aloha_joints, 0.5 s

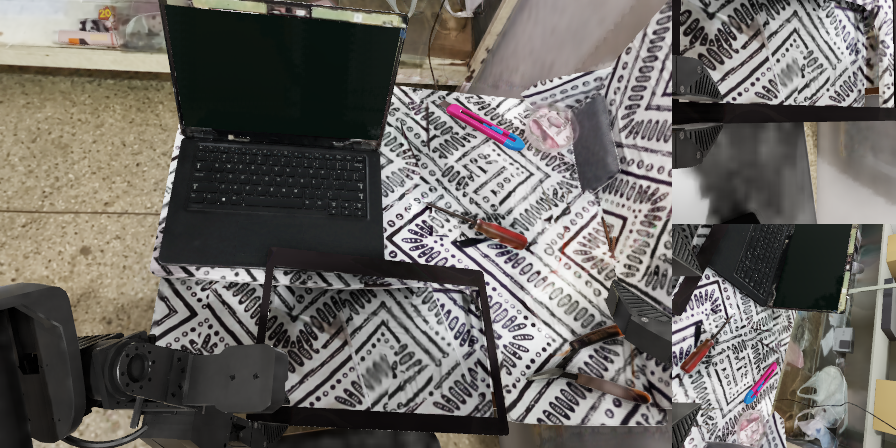R joints 68 -8 -48 -160 -35 35 27, 267 -337 305, 79 22 -57, 26 -96 -1, 108. L joints -35 59 -78 -140 15 54 -33, 175 38 123, -9 -48 -87, -99 15 2, 21. Camera 156 29 685, 41 -15 -90, -12 -99 11
[-0.612, 1.022, -1.363, -2.450, 0.257, 0.948, -0.572, 0.19, 1.185, -0.140, -0.833, -2.786, -0.607, 0.610, 0.466, 1.00]

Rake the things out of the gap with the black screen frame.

[-0.539, 1.234, -1.396, -2.511, 0.211, 0.763, -0.515, 0.00, 1.185, -0.140, -0.833, -2.786, -0.607, 0.610, 0.466, 1.00]
